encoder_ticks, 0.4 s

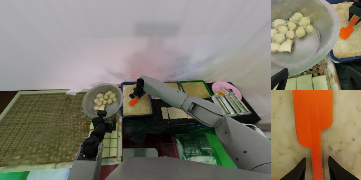R joints -48 -19 72 69 29 -3 76, 583 19 35, -9 12 -99, 74 67 1, 35. L joints -42 7 2 -140 5 46 2, 340 226 188, 78 -7 -62, -9 -100 0, 89. Torso joints -123. Base. Head 0 56. Camera 160 59 785, 55 -2 -83, -1 -100 2
1500,1828,2869,2830,2372,2014,2917,35,1565,2123,2076,453,2106,2568,2075,89,-123,0,0,2048,2048,2680

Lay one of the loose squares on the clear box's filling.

1492,1787,2850,2923,2362,1954,2964,36,1565,2123,2076,453,2106,2568,2075,89,-123,0,0,2048,2048,2681
